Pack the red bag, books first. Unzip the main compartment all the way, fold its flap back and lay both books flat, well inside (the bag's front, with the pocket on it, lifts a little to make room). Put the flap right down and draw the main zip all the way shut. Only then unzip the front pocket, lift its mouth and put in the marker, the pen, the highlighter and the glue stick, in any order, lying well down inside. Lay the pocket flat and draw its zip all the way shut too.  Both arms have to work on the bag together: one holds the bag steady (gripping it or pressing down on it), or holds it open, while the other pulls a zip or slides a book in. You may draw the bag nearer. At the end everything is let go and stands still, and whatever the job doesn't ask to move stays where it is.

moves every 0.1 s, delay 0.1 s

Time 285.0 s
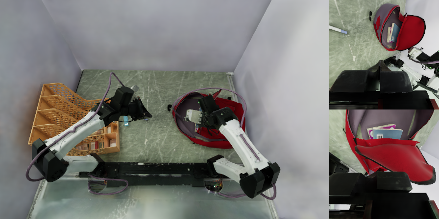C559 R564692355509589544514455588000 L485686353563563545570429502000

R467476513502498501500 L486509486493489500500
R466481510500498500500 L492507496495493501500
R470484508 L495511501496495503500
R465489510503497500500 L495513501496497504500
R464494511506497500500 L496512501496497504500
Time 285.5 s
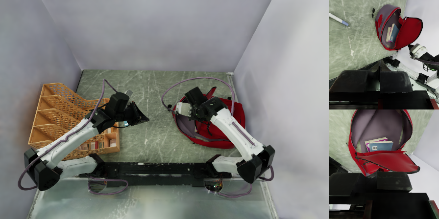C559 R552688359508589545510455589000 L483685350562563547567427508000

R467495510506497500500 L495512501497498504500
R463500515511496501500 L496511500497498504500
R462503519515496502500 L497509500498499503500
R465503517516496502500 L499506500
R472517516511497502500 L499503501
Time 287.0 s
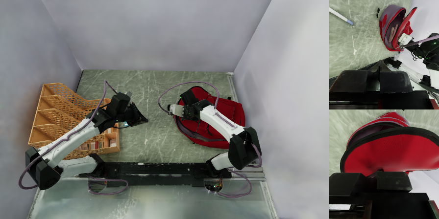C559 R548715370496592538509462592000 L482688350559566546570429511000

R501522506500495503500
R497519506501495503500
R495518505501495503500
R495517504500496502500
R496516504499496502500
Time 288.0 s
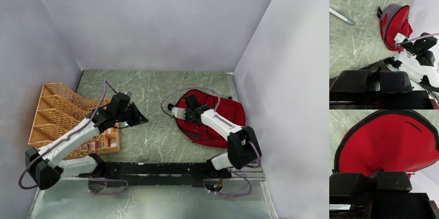C559 R550722372494591542508458591000 L482688350559566546570429511000

R497522498496496501500
R496520498496496501500
R496519497495496501500
R496519495494496501500
R496519495494496501500
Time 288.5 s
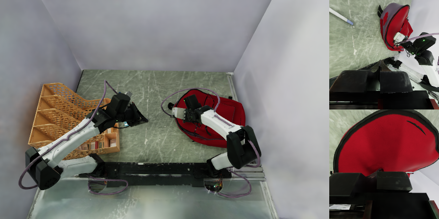C559 R550722373494590544508457590000 L482688350559566546570429511000

R496519494494496501500
R496519494494496501500
R497520494494496501500
R496504494494496501500
R496488494494497501500
R495474490494497501500
R495462488494497501500
R490457477486487498514 L518502514
R488456466478477496511 L534504529
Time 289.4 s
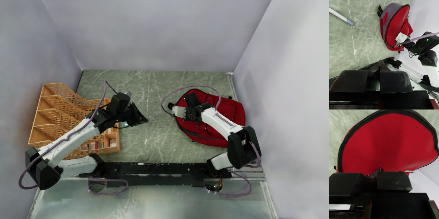C559 R550714372494592538505462593007 L484689351559567546570430512000

R484465452469468494521 L550506542
R483478439463461491510 L558498550
R483503429465462489517 L559488552504497495500
R486517426471464489510 L558484553505497494500
R488533430482469490515 L557489552504496495500
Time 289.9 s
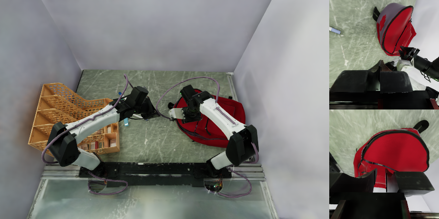C559 R543709356495600507467492594032 L504695368558569544572432512000

R491547434489473491508 L556495551503497496500
R495534454495482495506 L552502546502497497500
R494514480500489499500 L547507541502497497500
R493498500502496502500 L541513535502497497500
R495496501502498502500 L538516532502498497500
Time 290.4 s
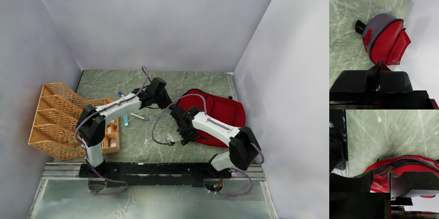C559 R541720343502600500450501586039 L522702384558568545572431512000

R498496498 L536519531502498497500
R499496497 L536521530502498497500
R499496496 L536522530502498497500
R499497497 L537522529502498497500
R499497497 L527511521502498497500
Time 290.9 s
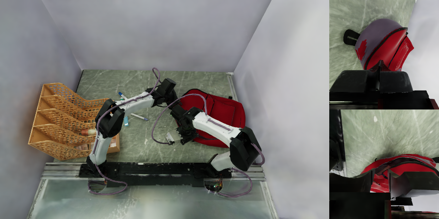C559 R541720343501600501450500586039 L533714393557568545572432512000

R499498497 L517500513501498497500
R499498497 L506494506501498498500
R499498498 L504491505
L504492505
R499498500 L503492505
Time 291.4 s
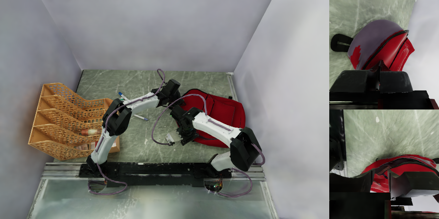C559 R541720342502600500449501586039 L537715395559567546571430511000

R498499501 L503493504
R498499501 L502498502
R498499502
R498499501 L500504499
L500504498
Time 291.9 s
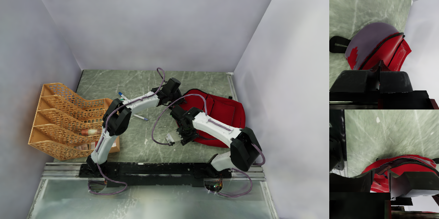C559 R541719342501600500449501586039 L538714396559566547570429512000

L500502499
L499501499
L499500499
R507509498502493497500 L498507498
R513516495505485494500 L498514497
R519525493507479491494 L497521497
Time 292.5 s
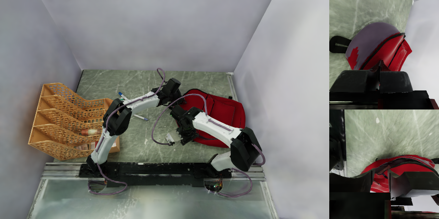C559 R542720341502600502443500582038 L538715396559566547570430512000

R524531492508476488494 L496528496
R520530498507482490495 L496530496
R515528504506488493500 L495531496
R509520507505494496500 L493530495
R507519506504497497500 L490535493497500504500
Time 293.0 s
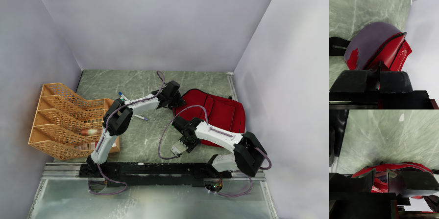C559 R546728339508599507429501570033 L539717396562561549566426509000

R507519505503499498500 L488539492496500506500
R509521503501500497500 L487542491495500506500
R510519502501500496500 L486543490494500507500
R510518501500500496500 L485543490494500508500
R511518501500501496500 L484543489493500510500
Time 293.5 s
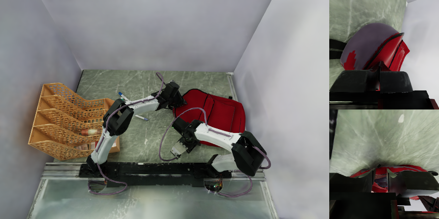C559 R545731340506599509427498568033 L540717397564558550563423507000

R512519500500501496500 L483542489493500510500
R513520500500501495500 L483543489493500510500
R513520500500501495500 L483543489493500510500
R513516500499502495500 L483542489493500511500
R512513500500502496500 L482542489492500511500
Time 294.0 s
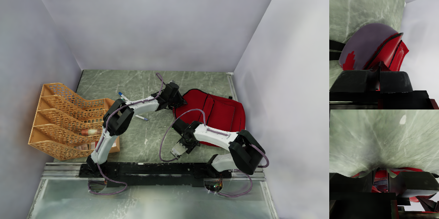C559 R545735341507599510427498568033 L541717397565556551562422506000

R512511499500502496500 L482542489492499512500
R512510498499501496500 L482542489492499512500
R513510497499501495500 L482542489492500512500
R513510497499501495500 L482542489492500512500
R512509497499501495500 L482542489492500512500
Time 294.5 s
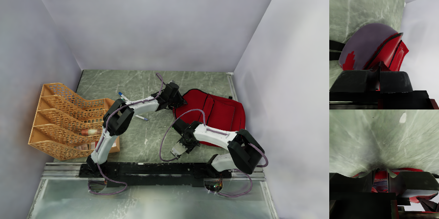C559 R547736341507599510427499568033 L541717397565556551562422506000

R508506499500501497500 L482542489492500512500
R503502501 L482542489492500512500
L482542489492499512500
L482542489492500512500
L482542489492500512500
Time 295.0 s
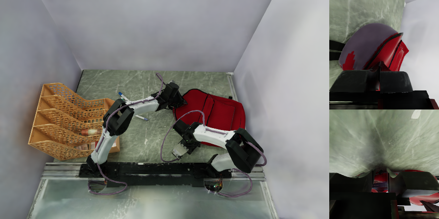C559 R548737341510599510427500569033 L541717397565556551562422506000

L482542489492500512500
L482542489492499512500
R500500499499500500467 L482542489492500512500
R500500499499500500467 L482542489492500512500
R500500499499500500479 L482542489492499512500
